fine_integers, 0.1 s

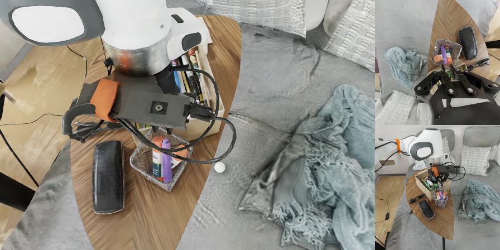R 749 93 160, 12 -12 -99, -99 0 -12, 23. Camera 846 -137 648, -10 44 -89, 98 21 0
74938,9334,16006,-22078,22193,-2623,2271

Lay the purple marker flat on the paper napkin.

75068,8834,15298,-22856,22082,-2860,2251
